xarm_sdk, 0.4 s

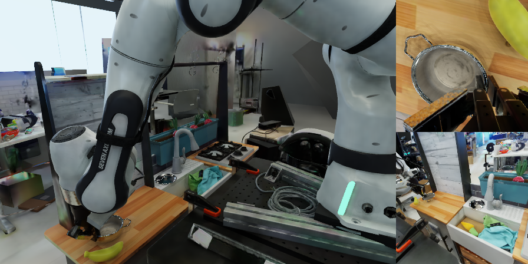R 574 289 30, 19 -16 -97, -24 95 -21, 7. Camera 4 569 509, 57 -77 -29, -81 -59 0
arm.set_servo_cartesian([573.8, 288.9, 30.0, -168.0, 8.0, -164.1])
arm.set_gripper_position(72)

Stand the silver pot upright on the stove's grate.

arm.set_servo_cartesian([552.6, 255.6, 94.8, -168.1, 8.0, -164.2])
arm.set_gripper_position(3)
